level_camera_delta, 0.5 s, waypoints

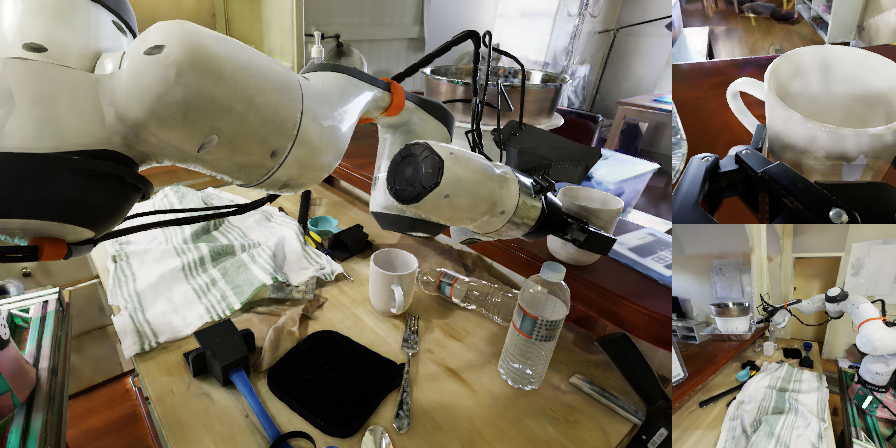R 375 288 545, 85 37 38, 41 -1 -91, 81. Camera 495, 1 47 88, 100 -3 0

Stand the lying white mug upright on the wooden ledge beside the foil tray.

R509508497501501498459
